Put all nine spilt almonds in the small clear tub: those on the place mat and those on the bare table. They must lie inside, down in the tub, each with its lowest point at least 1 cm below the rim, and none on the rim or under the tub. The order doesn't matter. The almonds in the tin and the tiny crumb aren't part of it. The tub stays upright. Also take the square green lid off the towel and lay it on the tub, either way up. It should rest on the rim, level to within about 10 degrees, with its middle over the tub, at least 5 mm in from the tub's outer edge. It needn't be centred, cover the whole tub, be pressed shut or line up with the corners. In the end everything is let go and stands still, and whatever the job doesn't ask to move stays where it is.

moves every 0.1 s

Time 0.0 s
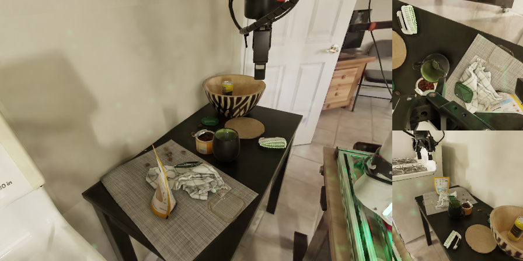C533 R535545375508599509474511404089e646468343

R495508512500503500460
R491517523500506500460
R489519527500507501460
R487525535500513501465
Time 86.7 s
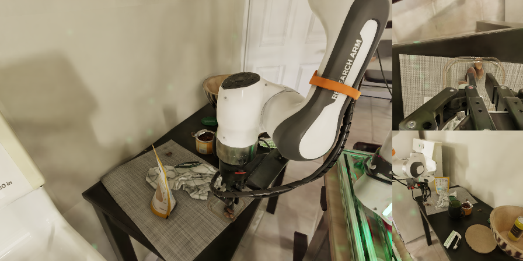C533 R519626350500600500433500426020e590472357

R495492499
R495495499
R496498499
R497501499
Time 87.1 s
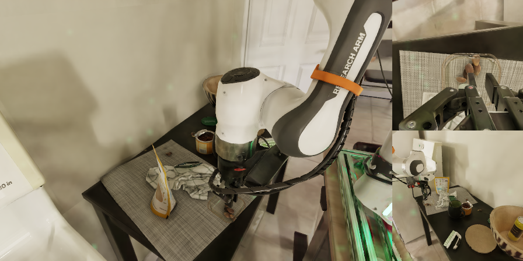C533 R518624350500600500433500425020e592471357

R498502500
R499502500
R499503500
R499503500
R499503500
R499503500
R499503500
R499502500
hold
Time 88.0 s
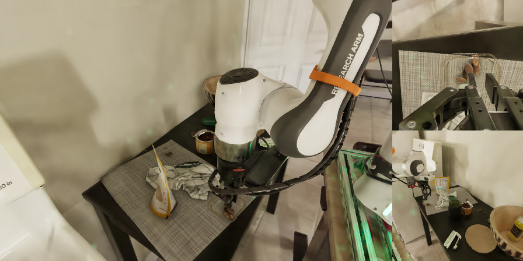C533 R518624350500600500433500425020e592471357

hold
hold
hold
hold
R492485511500505500527
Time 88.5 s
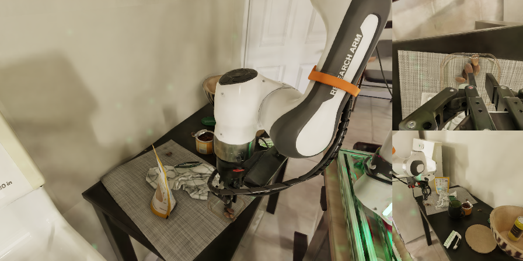C533 R517625350500600500433500426021e591471357

R484470522500510500527
R477463531500515500523
R475461536501517500515
R478466533501517500506
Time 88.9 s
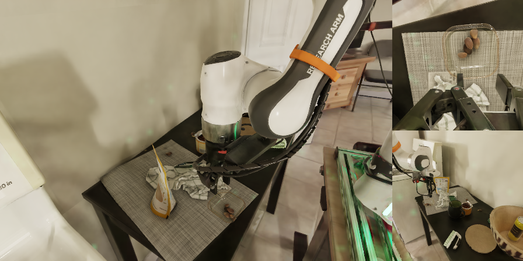C533 R511618358500600499425500434047e594470358

R479474532501518500500
R478480532500520500500
R478485530500520500500
R476490532500520499500
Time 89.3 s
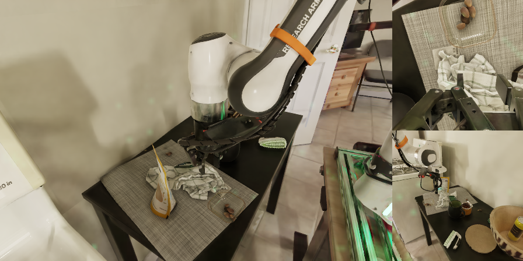C533 R504611369499600499415499447047e595470360

R473496533500521499500
R473500532500520499500
R471505533500520499500
R470508534500521499500
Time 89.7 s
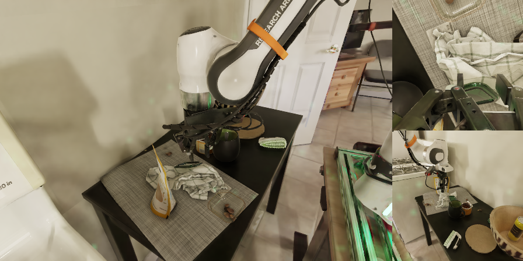C533 R496609381499600500406499466047e590472364

R471510532500520499500
R470512532500520498500
R469514533500521498500
R470513531500520499500
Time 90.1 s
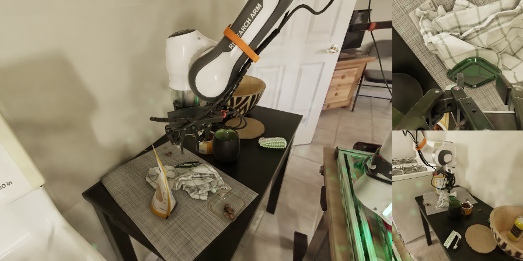C533 R489612392499600500401499484047e582477368

R469515532499520499500
R469516532499521499500
R470515531500520499500
R469516532500520499500
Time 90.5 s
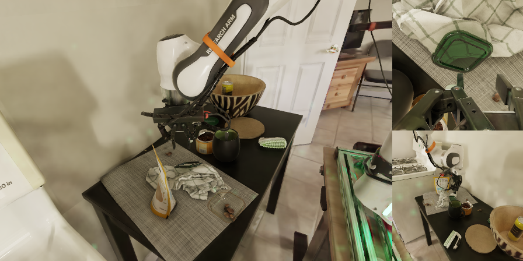C533 R481615402499600500400499502047e575483372

R468517532500521499500
R469517530500520499500
R468520531500520499500
R469521530500520499500
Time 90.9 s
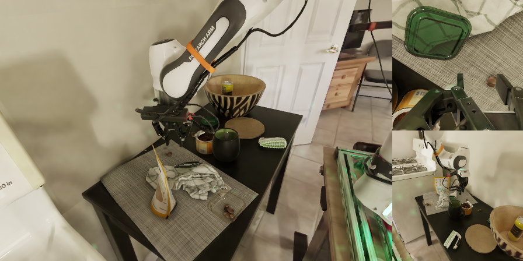C533 R474620412499600500402499520047e568490375

R471521527500519499500
R477517520500515499500
R482518513500510499500
R487518507500507499500
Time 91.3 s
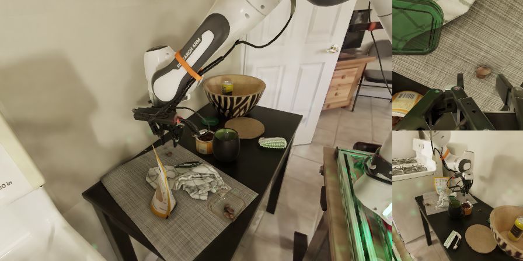C533 R468625419499600500405500532047e562498378

R490518504500505499500
R492517502500504499500
R493514502500504500500
R493511502500504500500
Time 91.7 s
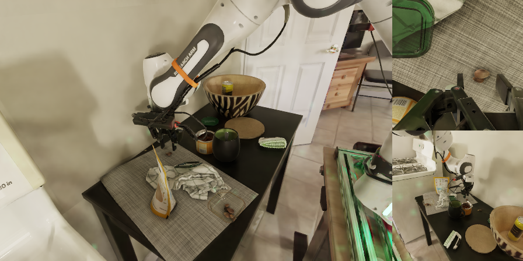C533 R467630420500600499406500533047e559502379

R493510502500504500500
R493509502501504500500
R494510501501503500500
R495508500501503500500
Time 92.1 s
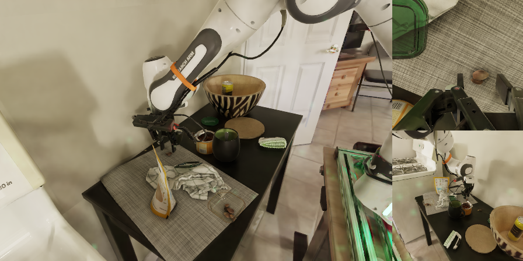C533 R466633421500600499406501534047e558504380

R495505500501503500500
R495502500501503501500
R496500499501503501500
R496500499501503501500
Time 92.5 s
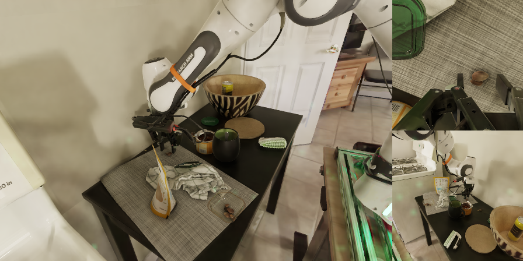C533 R466634421501600499406501534047e558505380

R496500499501503501500
R497500499
R497501499
R497501498
